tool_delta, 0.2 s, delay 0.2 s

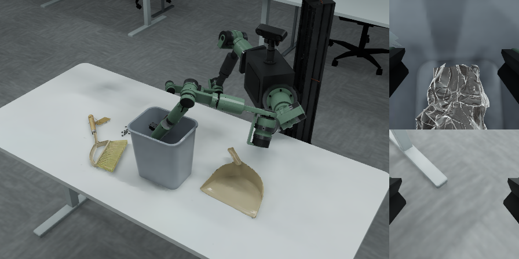R -385 1776 2460, -73 66 -17, -22 1 98, 75. L -185 1236 1569, -48 83 27, 54 4 84, 73. Base. Head 41 17. Camera 1357, 0 59 81, 100 0 0

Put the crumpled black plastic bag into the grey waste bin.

R498500500500500500500 L560498371506529503503 B500500504
